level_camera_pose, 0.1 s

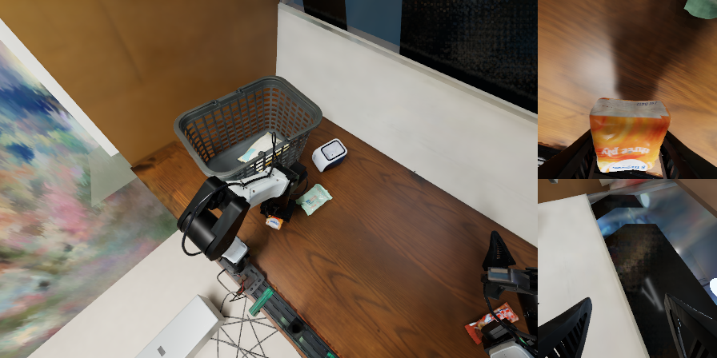R 499 454 146, -9 -29 95, 23 -94 -27, 72. L 29 756 313, -3 100 -4, 94 2 -35, 53. Camera 819, 0 85 52, 100 0 0
R625614287491471595523406473072 L507689328497600496594502465053

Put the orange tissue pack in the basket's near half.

L509685330499600500594501465048
